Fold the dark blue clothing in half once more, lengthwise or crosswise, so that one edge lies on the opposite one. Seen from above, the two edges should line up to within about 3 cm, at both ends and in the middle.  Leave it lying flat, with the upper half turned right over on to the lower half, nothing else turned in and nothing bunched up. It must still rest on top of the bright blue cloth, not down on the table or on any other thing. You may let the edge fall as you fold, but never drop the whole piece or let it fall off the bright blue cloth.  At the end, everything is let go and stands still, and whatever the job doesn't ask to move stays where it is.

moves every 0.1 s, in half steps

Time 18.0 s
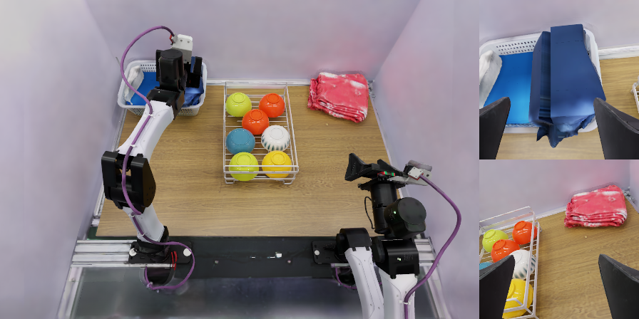C561 R593661343507491599596529496085 L454667430494526596598521500085

L496516506
L498514505
L500508504
hold
L499494503
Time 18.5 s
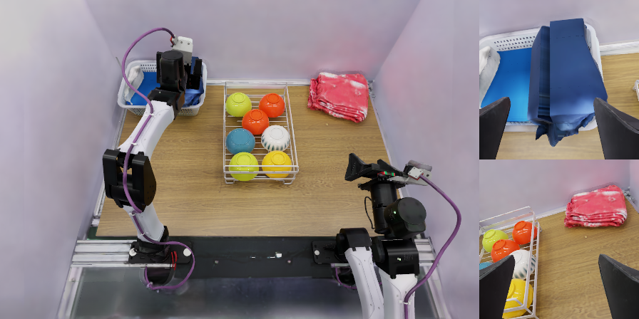C561 R593661343507491599596529496085 L453670431494528596598521501085

L498492501
L498494501
L500494500
L501492502
L500494500
L500496500
L500496500
L500496500
hold
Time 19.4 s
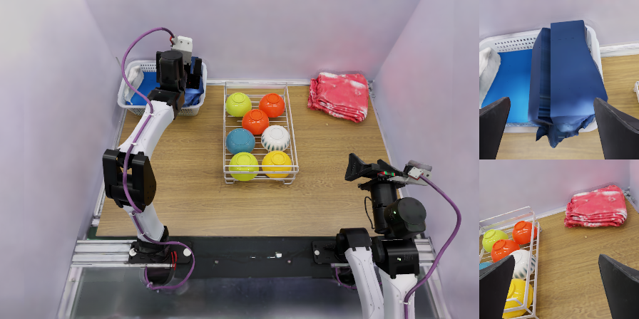C561 R593661343507491599596529496085 L453670431494528596598520501085

hold
hold
hold
hold
hold
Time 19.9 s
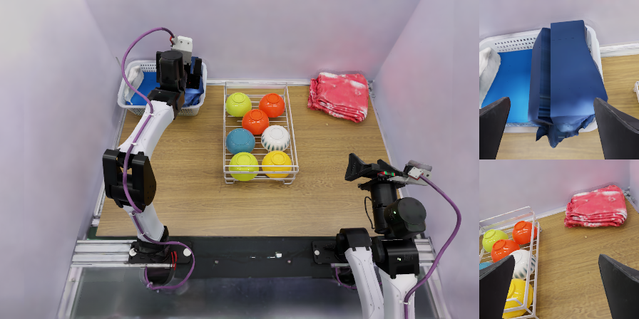C561 R593661343507491599596529496085 L453670431494528596598520501085

hold
hold
hold
hold
hold
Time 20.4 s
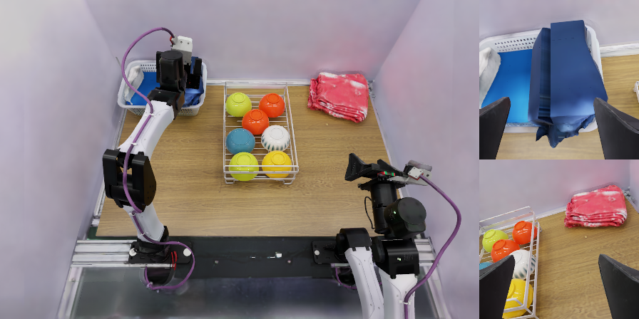C561 R593661343507491599596529496085 L453670431494528596598520501085

done
